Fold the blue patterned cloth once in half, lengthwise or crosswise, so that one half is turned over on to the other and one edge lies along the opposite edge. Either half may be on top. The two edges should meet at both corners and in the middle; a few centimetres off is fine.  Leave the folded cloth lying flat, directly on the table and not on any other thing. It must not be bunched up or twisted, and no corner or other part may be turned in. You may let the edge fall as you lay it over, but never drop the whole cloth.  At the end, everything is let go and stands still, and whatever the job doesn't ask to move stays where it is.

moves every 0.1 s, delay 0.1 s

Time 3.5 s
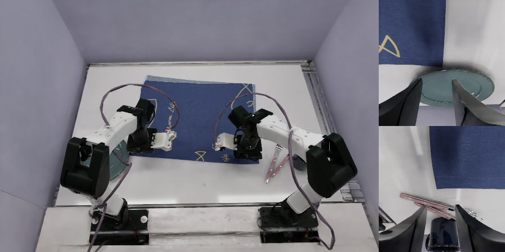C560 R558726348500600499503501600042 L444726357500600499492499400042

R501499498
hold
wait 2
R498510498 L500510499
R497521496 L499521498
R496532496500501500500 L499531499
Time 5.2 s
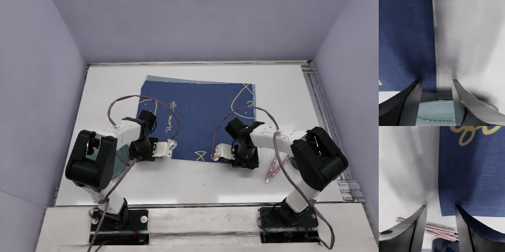C560 R558741345501600498501502600042 L444741354499600498492498400042

R497503503501503501500 L501504504
R497502503501503501500 L501504503
R498501503 L500503503
R498501502 L500502502
R499500502
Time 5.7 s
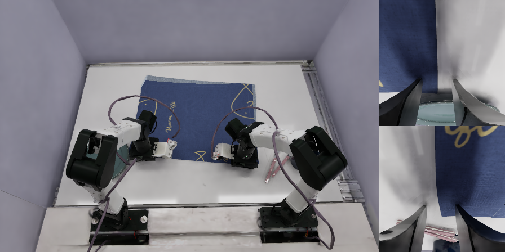C560 R558742346501600498504502600042 L444742355499600499492499400042

R499500502
R499500502
hold
hold
R500500501500500500460 L500501501500500500460
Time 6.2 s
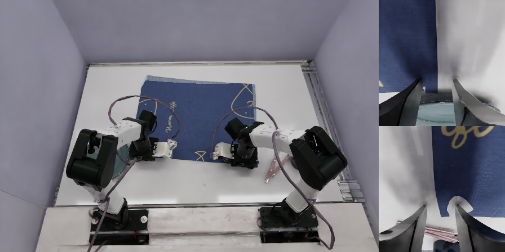C560 R557742346501600499504501600041 L444742355499600499492499400042

R500500501500500500460 L500501500500500500460
R500500499499500500471 L500501499499500499470
R500500497499499500492 L501501498498499499492
R500500497499499500492 L500501497498499499492
R500500498499499500492 L501501497499499499492
R500500498 L501501498
R500500498 L501501498
R500500498 L500501497
R500500498 L500501497
R500500498 L500501497
L501501497
L501501496
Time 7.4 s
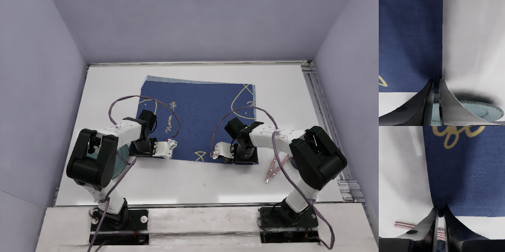C560 R557742347501600500504500600009 L444742356499600500491500400009

L501501496
L500501496
L500501496
L500501496
L500501496
L500501496
R501498500 L502498497
R503496500 L504496497
R509496501 L509496498
R515495502 L516495500
R519494502 L521494501
R523493502 L525492502
R519486502 L521484503
R513481502501500501492 L515477503
R509470504 L510465505501498499492
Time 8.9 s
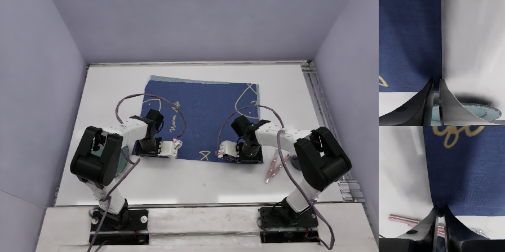C560 R562740347501600499504501600009 L449741356498600499490499401009

R506461507502500502492 L507455507
R506449514503500502492 L506441514504498499492
R506441518504500503492 L506430519506498499492
R507436525505501503492 L506421527509499499492
R508434529505501503492 L505418532510499499492
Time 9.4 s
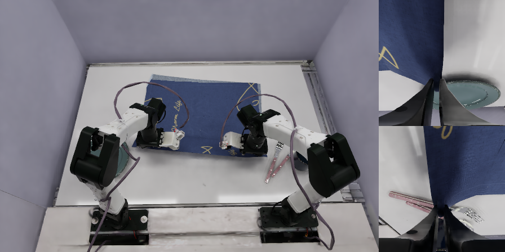C560 R564727352499600501505499600008 L451728362497600500490499401009

R509437536506501503492 L505421538512500499492
R509440541507501503492 L505427542512500500492
R509449547507501502492 L505440548511501500492
R509456551507502502492 L506450552511501500492
R509464556509502501492 L506459558513502499492
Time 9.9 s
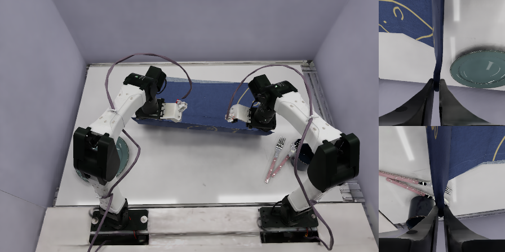C560 R567705368495599510509490599009 L454701381497599517489516402009

R510468561511503501492 L507462562515502499492
R510475565512503500492 L507470567517503499492
R511480569513504500492 L508477571518503498492
R511489572514505499492 L509487573519503498492
R512495573514506499492 L510492577520503497492
